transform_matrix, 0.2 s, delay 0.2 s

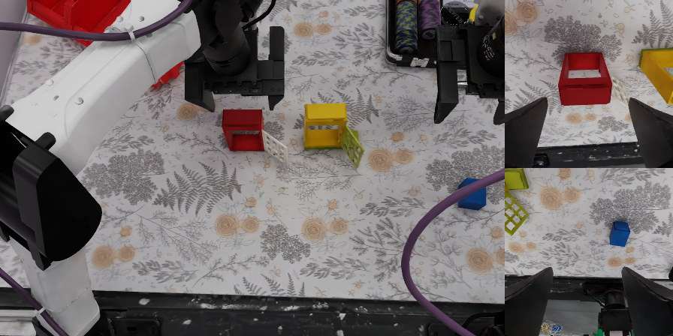R 296 -242 180, 16 4 -99, -3 -100 -5, 73. L 353 71 130, 25 -6 -97, -2 -100 5, 90. Camera 7 -2 705, 37 8 -92, 2 -100 -8
right matrix: 0.987 -0.028 0.156 0.296 -0.035 -0.998 0.043 -0.242 0.155 -0.048 -0.987 0.180; gripper: 0.073
left matrix: 0.967 -0.024 0.254 0.353 -0.009 -0.998 -0.057 0.071 0.255 0.053 -0.966 0.130; gripper: 0.090

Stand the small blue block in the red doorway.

right matrix: 0.992 -0.105 0.074 0.271 -0.108 -0.994 0.034 -0.271 0.070 -0.042 -0.997 0.123; gripper: 0.063
left matrix: 0.954 -0.029 0.298 0.346 -0.003 -0.996 -0.087 0.073 0.299 0.082 -0.951 0.155; gripper: 0.091
